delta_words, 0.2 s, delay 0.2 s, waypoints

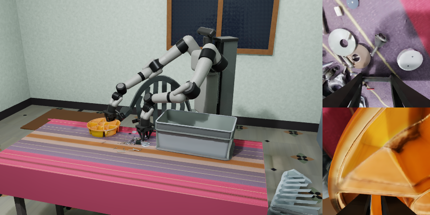R -351 803 1894, -24 97 3, -51 -10 -85, 12. L -99 823 1703, 0 100 -1, 76 1 65, 37. Camera 835, 0 34 94, 100 0 0

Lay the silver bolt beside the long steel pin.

R right 2 up 32 away 6 tipaway 1 tipright 3 L right 0 tipaway 0 close 37
